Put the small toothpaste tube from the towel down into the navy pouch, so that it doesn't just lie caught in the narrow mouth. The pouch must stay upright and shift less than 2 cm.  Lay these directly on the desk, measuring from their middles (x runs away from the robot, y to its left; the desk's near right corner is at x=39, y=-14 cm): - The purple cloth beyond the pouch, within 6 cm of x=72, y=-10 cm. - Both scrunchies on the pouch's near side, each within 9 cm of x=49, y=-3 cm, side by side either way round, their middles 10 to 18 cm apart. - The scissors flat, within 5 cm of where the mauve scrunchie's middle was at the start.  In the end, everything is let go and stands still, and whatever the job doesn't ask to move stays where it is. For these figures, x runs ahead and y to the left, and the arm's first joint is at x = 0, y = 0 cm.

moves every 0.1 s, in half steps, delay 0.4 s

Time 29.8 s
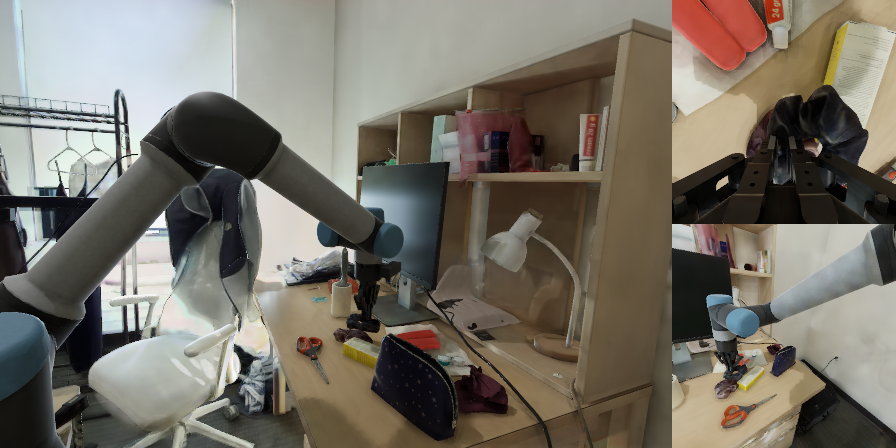C508 R519593463500600500455500411008

R417500382500466500492
R430504412500474500492
R454506443500484500492
R480504474500492500492
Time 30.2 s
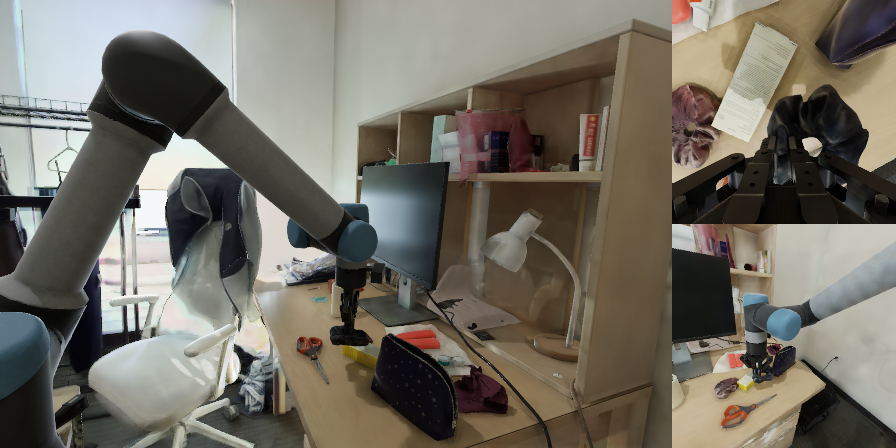C508 R507589438500600500478500402008

R494504491
R500504498
R500504498
R500504498
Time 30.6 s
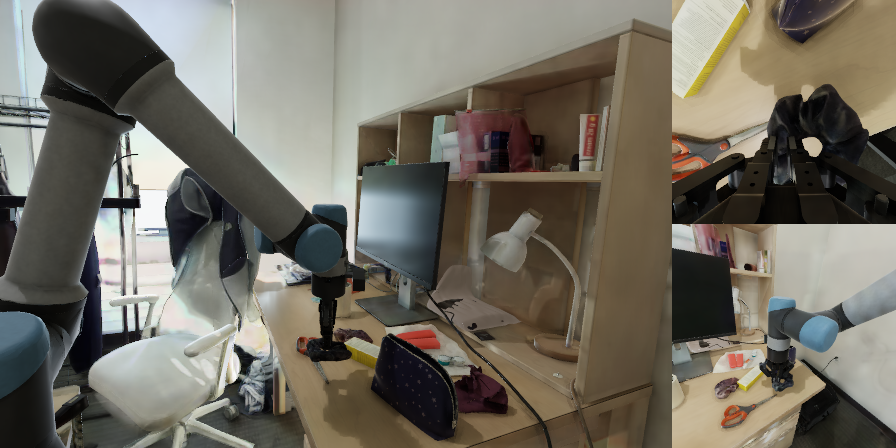C508 R494589421500600500497500400008

R498504499
R498504499
R498504499
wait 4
R505504495
R516510480500494500492
R531522458500486500492
R542532435500476500492
R551540418500472500492
R554544405500470500492
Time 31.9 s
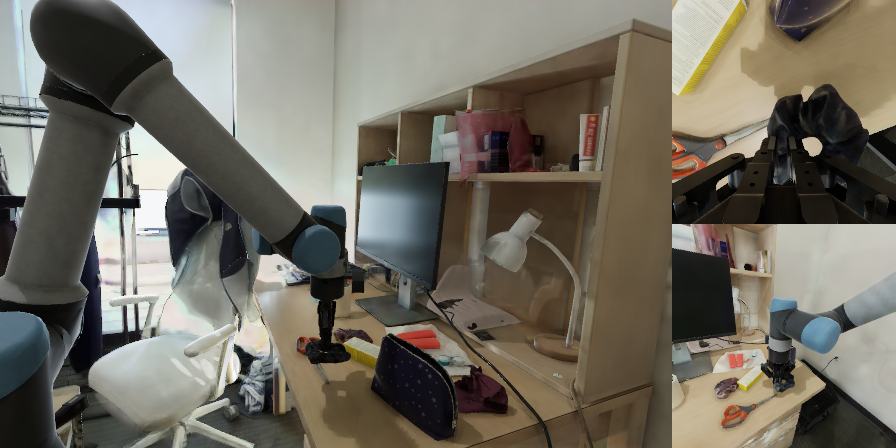C508 R494590419500600500497500400008

R552546399500470500492
R546546399500468500492
R537542405500470500492
R527536415500474500492
